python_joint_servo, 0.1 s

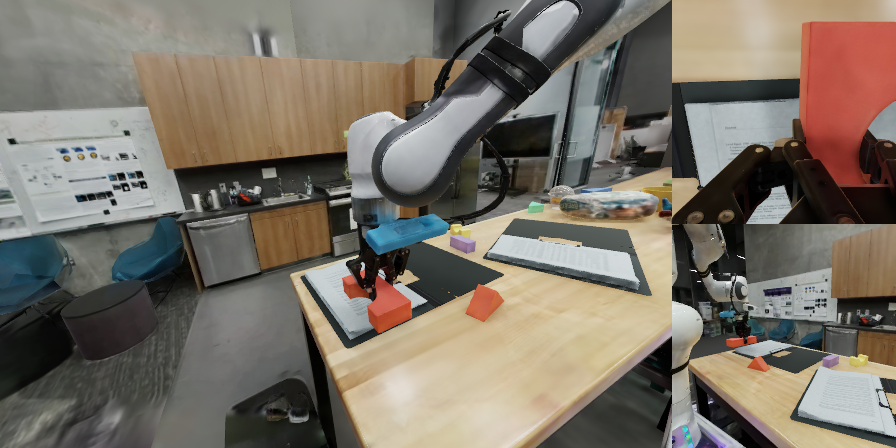R joints 7 1 17 -133 -3 133 38, 462 209 77, -1 -2 -100, 20 98 -2, 34. Camera 152 499 369, 81 -51 -30, -56 -82 -10
arm.servo_j([0.124, 0.009, 0.304, -2.319, -0.053, 2.322, 0.660])
arm.gripper.move(0.034)

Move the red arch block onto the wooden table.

arm.servo_j([0.158, -0.065, 0.333, -2.414, -0.012, 2.363, 0.709])
arm.gripper.move(0.000)
